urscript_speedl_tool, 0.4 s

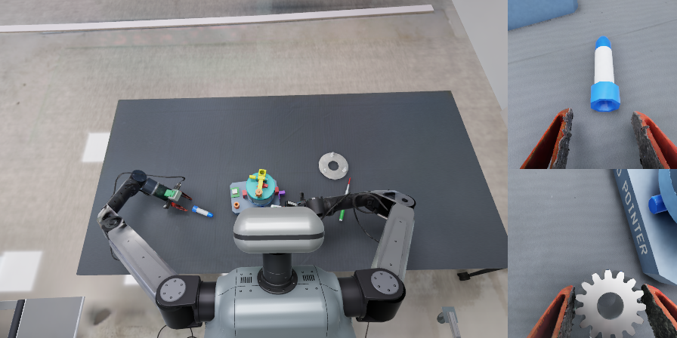R 83 1114 269, -48 87 8, 15 0 99, 42. L -314 1152 340, 78 55 -30, -36 1 -93, 42. Camera 1189, -2 92 40, 100 2 0

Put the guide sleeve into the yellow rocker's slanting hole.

speedl(in_tool([0.036, -0.042, 0.028, 0.08, 0.00, -0.11]), a=5) # right
rq_move(255) # right
speedl(in_tool([0.000, 0.000, 0.000, 0.00, 0.00, 0.00]), a=5) # left
rq_move(137) # left
